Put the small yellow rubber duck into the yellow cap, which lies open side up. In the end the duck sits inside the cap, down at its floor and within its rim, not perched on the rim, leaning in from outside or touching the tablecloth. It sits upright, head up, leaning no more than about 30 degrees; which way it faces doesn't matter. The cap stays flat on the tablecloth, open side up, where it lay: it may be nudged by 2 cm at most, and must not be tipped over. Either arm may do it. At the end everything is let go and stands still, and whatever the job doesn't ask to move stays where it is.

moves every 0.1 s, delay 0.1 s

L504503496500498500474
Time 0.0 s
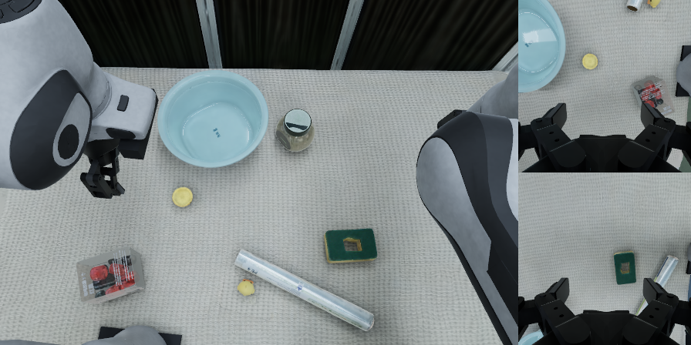C569 R572638302502600503493503400085e562556182 L448643311499600496490496401085e436556195

L509507492500495501474
L521516482500490501478
L529523475500486502488
L537530467500482502500
L540532464501480503500
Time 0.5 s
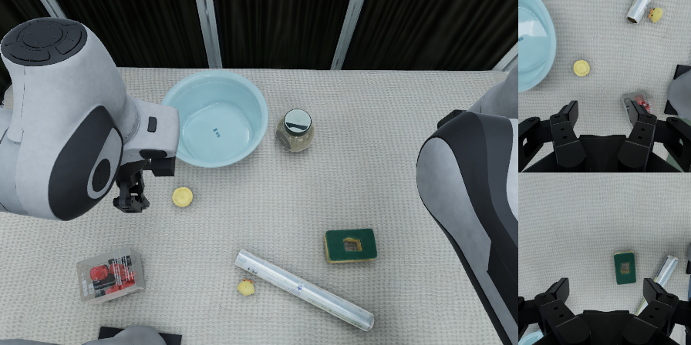C569 R572638302502600503493503400085e562556182 L456650302497600495507495400059e437558191

L542533463501479502500
L542533463500479502500
L542533464500479502500
L542532465500480503500
L541535465500480503500
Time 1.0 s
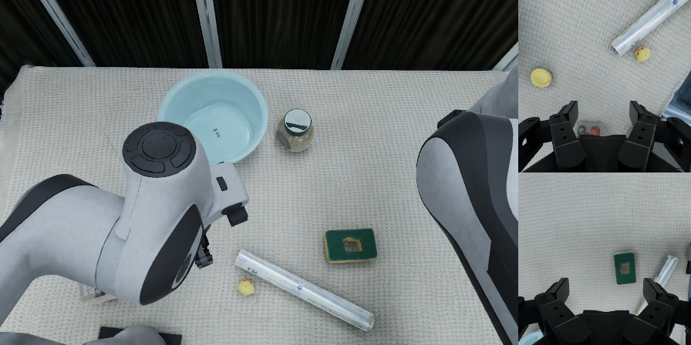C569 R572638302502600503493503400085e562556182 L477667283495600494544497410059e437562185

L540538466500479503500
L536543470500479502500
L532546473500480502500
L520544484500484502500e532481539
L512539491500487502500e535484542
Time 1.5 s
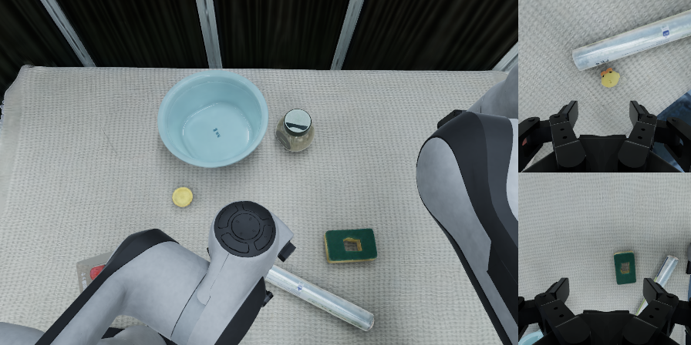C569 R572638302502600503493503400085e562556182 L494687267493599491574499432059e441556194

L506525499500491501500
L504516499500495500500
L502506500
L500502500
L500501500
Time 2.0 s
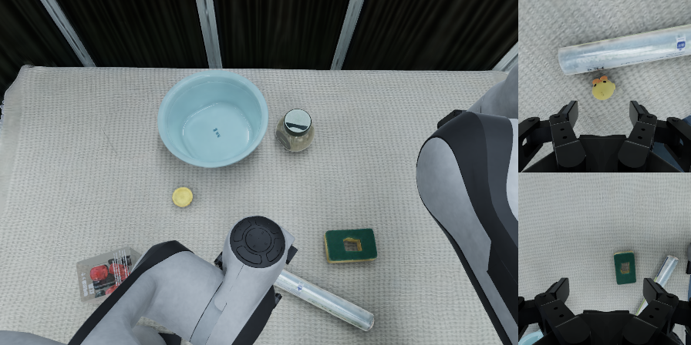C569 R572638302502600503493503400085e562556182 L496697266492599490581500441059e452551209

L501500500
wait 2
L501508501
L500515502
L500522503
L500522503
L501515502500500500460
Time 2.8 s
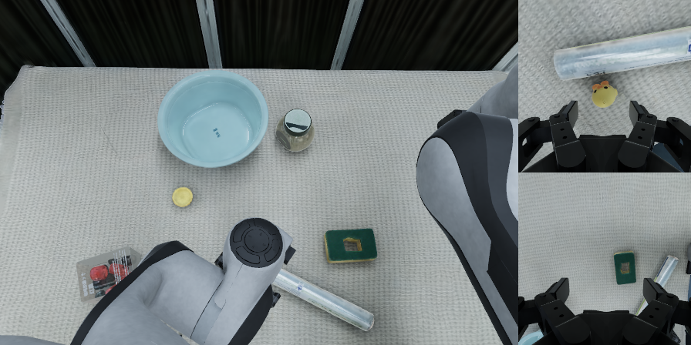C569 R572638302502600503493503400085e562556182 L496703267493599490581500442059e455550217

L501509501500500500460
L500503501500500500460
L501501499500500500460
L500501499500500500463
L500500500500500500473
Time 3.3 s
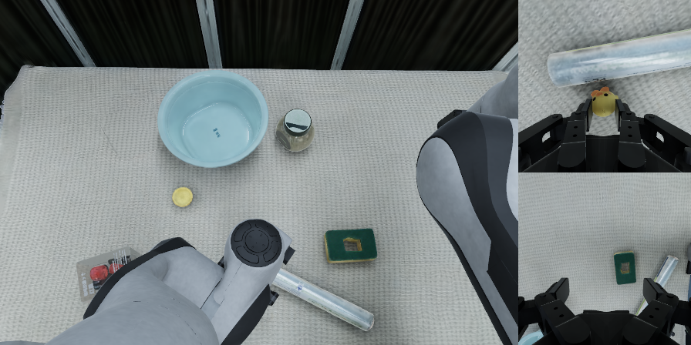C569 R572638302502600503493503400085e562556182 L496707267493599490581500442025e458549226

L500500500500500500476
L500500500500500500476
L500493500500500500476
L500486500
L497468504
L495455507
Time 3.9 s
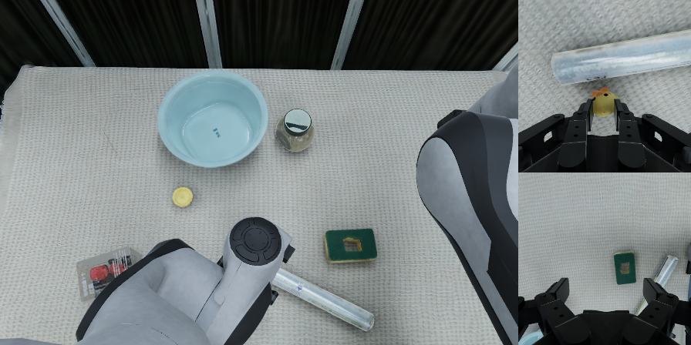C569 R572638302502600503493503400085e562556182 L496703267493599490581500442023e456550220

L481460525
L469474539
L458493552
L460498554
L464500552
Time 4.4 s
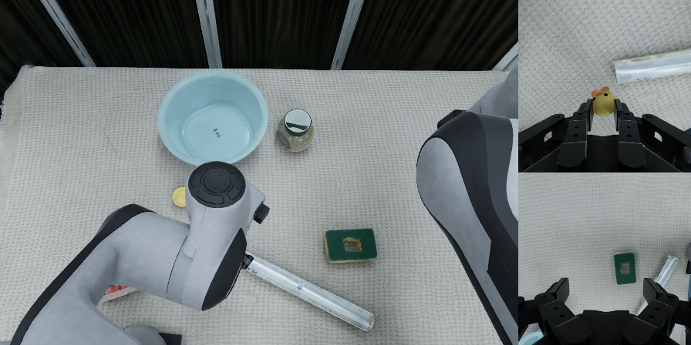C569 R572638302502600503493503400085e562556182 L482690284493599490582500442023e452552206

L462500552
L461500552
L463500551
L471503542
L476506534
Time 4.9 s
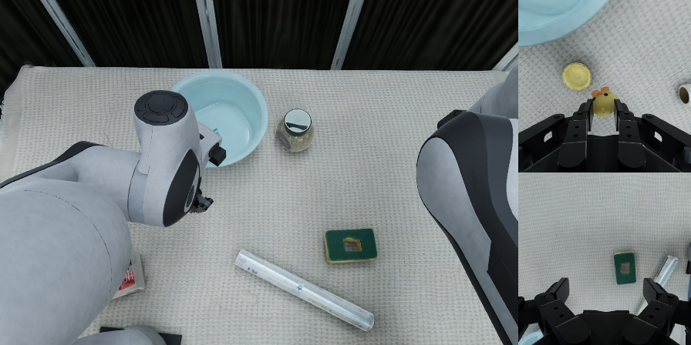C569 R572638302502600503493503400085e562556182 L463690310494599490582499442023e453549230

L487509519
L493510509
L499506501
hold
hold
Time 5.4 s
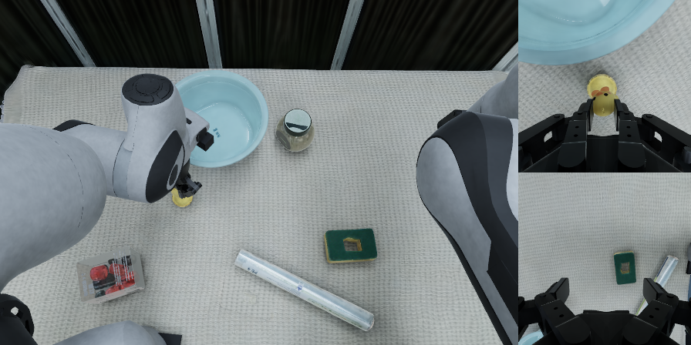C569 R572638302502600503493503400085e562556182 L459694317494599490581499442023e449549242

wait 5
L499505500
L499511500
L500521500
L500526501
L500523501
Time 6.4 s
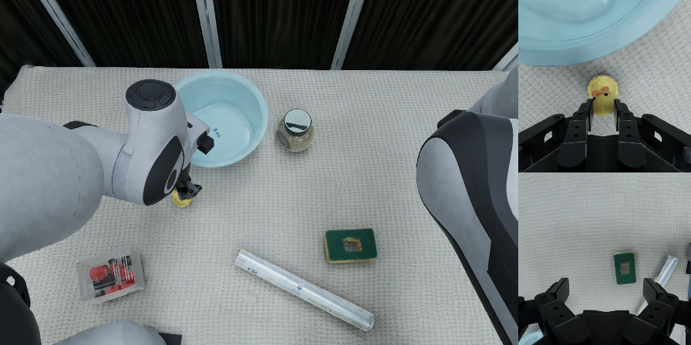C569 R572638302502600503493503400085e562556182 L458698317493599489581500442023e446550247

L499518502
L500510502
L500507501
L501503500
L500502500
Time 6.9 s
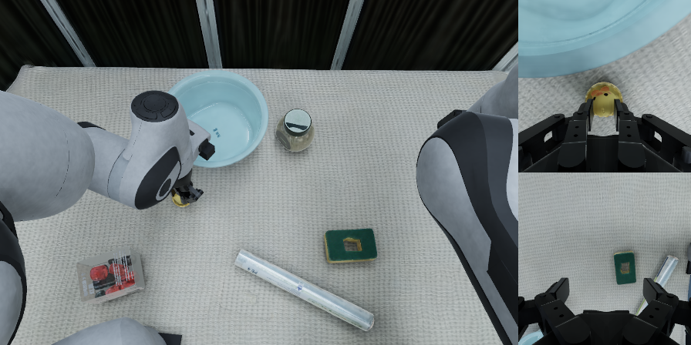C569 R572638302502600503493503400085e562556182 L458705317493599490581500442023e441552256

hold
hold
L501502500
L501502500
hold
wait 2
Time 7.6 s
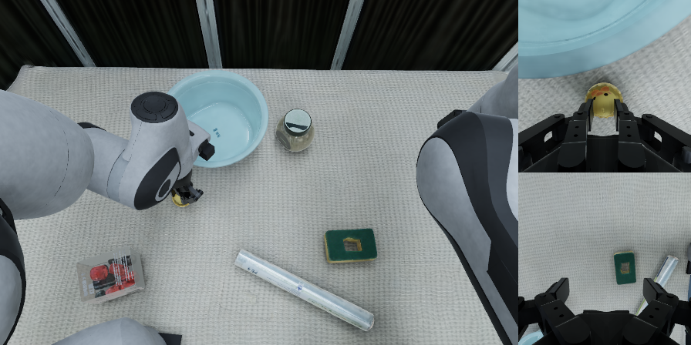C569 R572638302502600503493503400085e562556182 L458705317493599490581500442023e441552256

hold
L500499500500500500532
L500499500500500500532
L500499500500500500532
L500499500500500500523
L500494500500500500514
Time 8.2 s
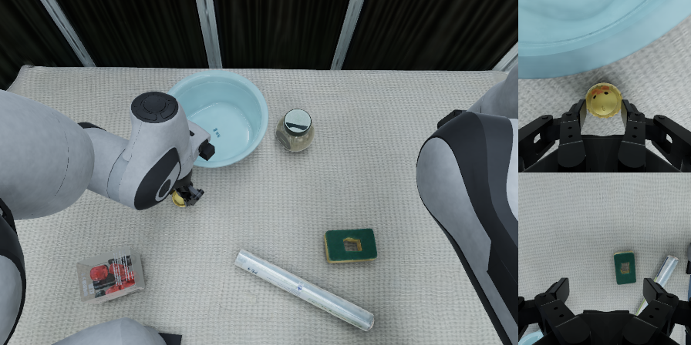C569 R572638302502600503493503400085e562556182 L458705317493599490581500442045e442552256

L500489500500500500505
L500477499
L500468499
L500465498
L501468498
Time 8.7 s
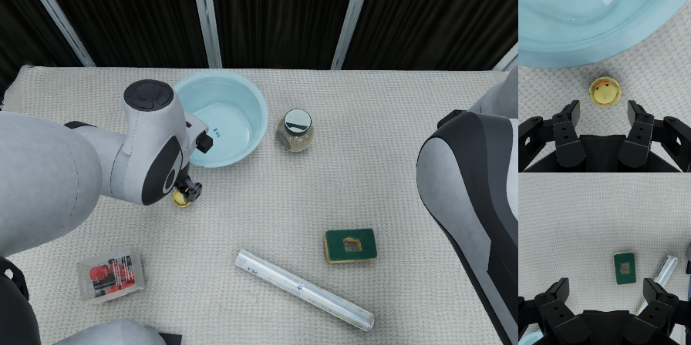C569 R572638302502600503493503400085e562556182 L458695318493599490581500442055e447549246

L501481498
L500489500
L499497500
L500499500
hold
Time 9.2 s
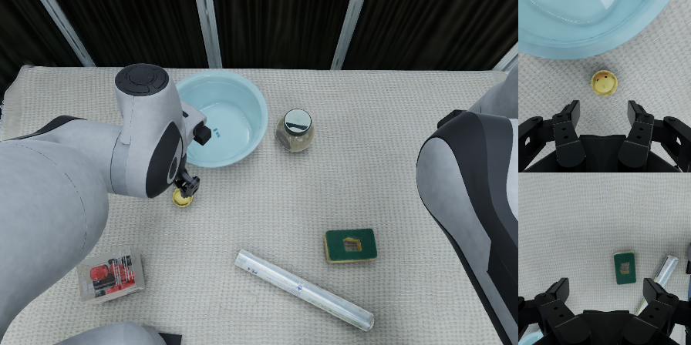C569 R572638302502600503493503400085e562556182 L458688318493599490581500442055e452548235

hold
hold
hold
hold
hold
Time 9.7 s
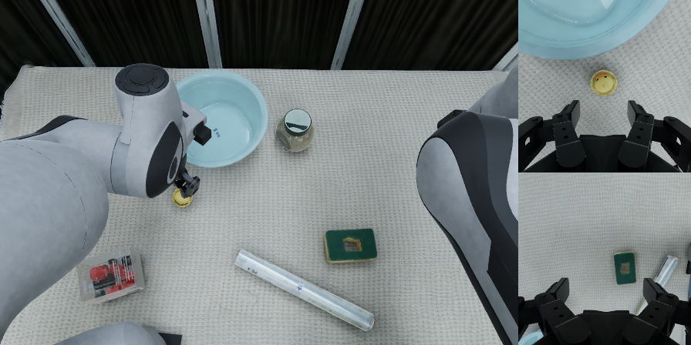C569 R572638302502600503493503400085e562556182 L458688318493599490581500442055e452548235

hold
hold
hold
hold
hold
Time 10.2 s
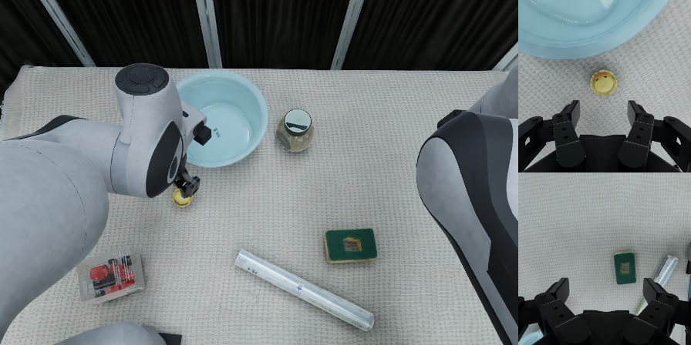C569 R572638302502600503493503400085e562556182 L458688318493599490581500442055e452548235

hold
hold
hold
